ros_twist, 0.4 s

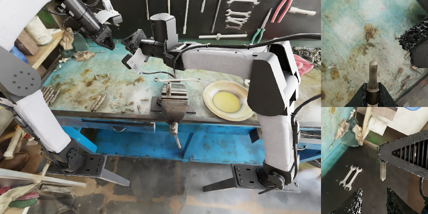R 400 179 272, 43 89 -16, -28 29 92, 28. L 392 240 268, 29 -26 -92, -69 -72 -1, 13. Camera -87 2 563, 56 6 -83, 7 -100 -3

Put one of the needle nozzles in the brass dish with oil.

right_twist: {linear: {x: 0.000, y: 0.001, z: -0.003}, angular: {x: -0.01, y: 0.00, z: 0.00}}
right_gripper: {position: 0.028}
left_twist: {linear: {x: -0.002, y: -0.003, z: 0.002}, angular: {x: 0.00, y: 0.00, z: -0.01}}
left_gripper: {position: 0.000}
